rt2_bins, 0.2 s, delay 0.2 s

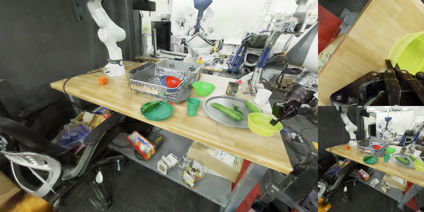R 346 -119 85, 8 27 -96, 30 91 28, 4. Camera 180 528 443, 75 -39 -54, -45 -89 2

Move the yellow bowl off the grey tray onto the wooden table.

0 127 128 120 128 128 128 253
